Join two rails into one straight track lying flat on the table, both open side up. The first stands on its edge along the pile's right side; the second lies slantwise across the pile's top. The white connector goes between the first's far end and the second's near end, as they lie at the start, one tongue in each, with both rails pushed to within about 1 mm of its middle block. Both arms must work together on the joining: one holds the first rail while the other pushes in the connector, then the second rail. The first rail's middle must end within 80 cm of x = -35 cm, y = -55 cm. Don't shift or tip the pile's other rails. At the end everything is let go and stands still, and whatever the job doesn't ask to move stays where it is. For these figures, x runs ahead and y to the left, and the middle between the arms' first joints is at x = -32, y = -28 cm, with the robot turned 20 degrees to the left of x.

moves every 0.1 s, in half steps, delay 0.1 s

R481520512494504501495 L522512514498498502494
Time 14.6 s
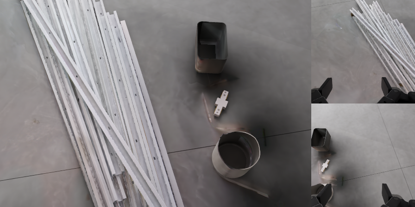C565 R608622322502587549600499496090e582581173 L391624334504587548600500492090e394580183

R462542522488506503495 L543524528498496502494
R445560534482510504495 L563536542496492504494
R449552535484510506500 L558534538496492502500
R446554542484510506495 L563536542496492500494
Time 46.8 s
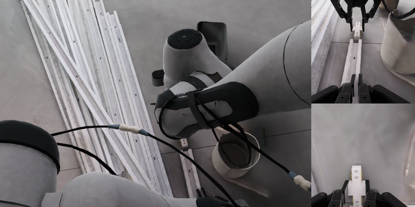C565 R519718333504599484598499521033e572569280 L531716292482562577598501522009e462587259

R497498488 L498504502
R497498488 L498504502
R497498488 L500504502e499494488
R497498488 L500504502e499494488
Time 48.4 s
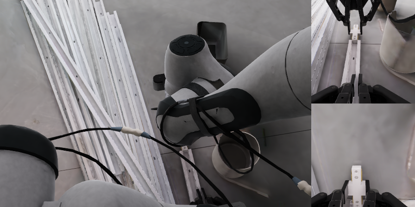C565 R519717330503599484598500519033e572567279 L531716292485560578598500519009e462586257

L498504502
R502500500 L500504500
R502502500 L500504500496500500491
R502502496 L500504500
R503502494 L500504500
R503502492 L500504500
R503502490 L500504500
R505502487 L500504500
R505502485 L500504500
R506502479 L500504500
R506502479 L500504500
R504500481 L500504500e499496488
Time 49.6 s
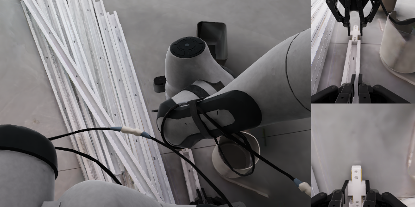C565 R519718328504599484598500519033e572567278 L531716292485560578598500519009e462586257

R504498483 L500504500e501496488
R505498485 L500504500
R503498486
R503498488
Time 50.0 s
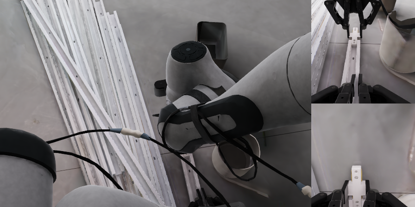C565 R520718326504599484598500520033e573566277 L531716292485560579598499519009e462586256

R503498490 L500504500
R503498486
R504498483 L498504502
R504498481 L498504504
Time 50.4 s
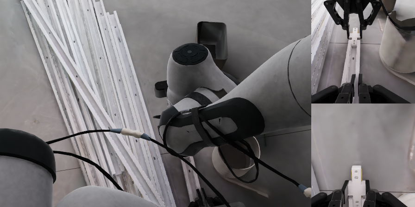C565 R520718325503599485598500520033e573566276 L531716292486560579598499519009e462586256

R504498477 L496504504
R503498476 L497504506
R505496473 L495504509
R505496471 L495504511496500502491e497496492
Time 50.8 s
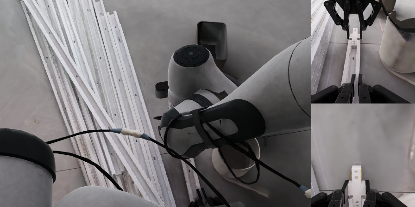C565 R520718325503599485598500519033e573565276 L531716292486560578598499519009e462585255

R503496470 L493504513e497494490
R503496472 L493504515
R503496468 L492504517
R504496465 L492504519
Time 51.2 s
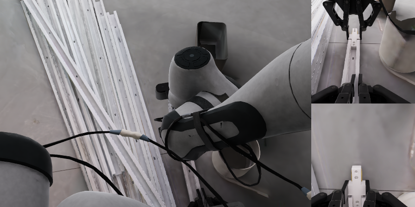C565 R520718324502599486598501520033e573565275 L531716292487561578598498518009e461585254

R504496463 L490504521
R504496461 L489504525
R504496457 L487504528
R504496457 L487504528
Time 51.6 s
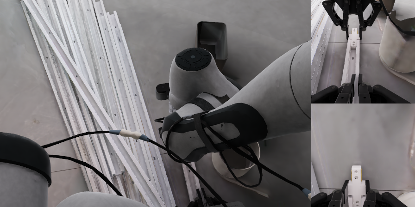C565 R520718324502599486598501520033e573565275 L531716292487561578598498517009e461584254

R504496457 L487504528
R504496457496498496490 L487504528
R504498457496498496490 L487504528499498506491
R504498457494498497490 L487504528499498506491
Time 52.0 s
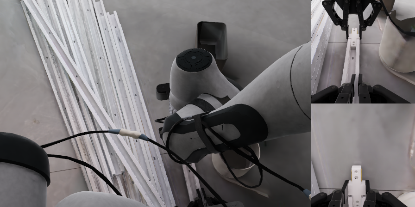C565 R520718324501599487598501520033e573565275 L531716292488561578598498517009e461584254

R504498457494498497490 L487504528499498506491
R504498457494498497490 L487504528499498506491
R504498457494498497490 L487504528501498506491
R504498457494498497490 L487504528501498506491
R504498457494498497490 L487504528501498506491
R504498457494498497490 L487504528501498506491
R504498457494498497490 L487504528501498506491
R504498457494498497490 L487504528501498506491
R500500500500500500490 L500500500500500500491
R500500500
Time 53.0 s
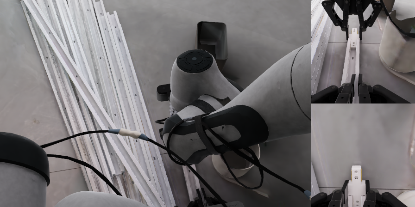C565 R520718323501599487598501519033e573564274 L531716292488562578598498517009e461584254

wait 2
R500498498498500498490 L498502504500498504491
R499498494496498496490 L497504508501496506491
R501498490496498496490 L495504513501496506491
R501498486496498496490 L493504515501496506491
R500498480496498496490 L492504519501498506491
R501498476496498496490 L490504523501498506491
R501498472496498496490 L489504525501498506491
R501498468496498496490 L487504530501498506491
R502498464496498496490 L487504531501498506491
R502498460496498496490 L487504531501498506491
R503498455496498496490 L487504531501498506491
R505498451494498497490 L487504531501498506491
R505498447494498497490 L487504531501498506491e500500496
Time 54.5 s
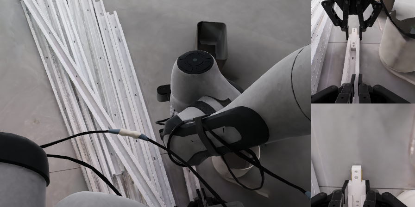C565 R520718323501599487598501519033e573564274 L531716292488562578598498517009e461584254

R506498443493498495490 L487504533501498506491e500500496
R508498439493498495490 L487504533501498506491
R507498435493498495490 L487504533501498506491
R508498437493498495490 L488504535499498508491
